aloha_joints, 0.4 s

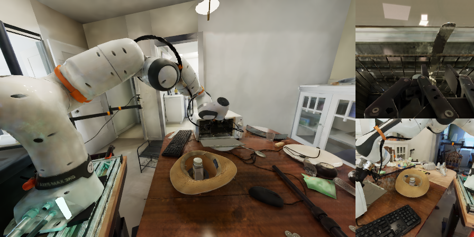R joints 12 64 16 -72 41 152 -93, 731 380 91, 17 61 -77, -96 28 1, 33. Camera 268 -383 458, 23 93 -27, 96 -26 -8
[0.201, 1.117, 0.280, -1.258, 0.713, 2.651, -1.615, 0.37]

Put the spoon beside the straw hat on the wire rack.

[0.084, 0.958, 0.333, -1.476, 0.749, 2.671, -1.711, 0.36]
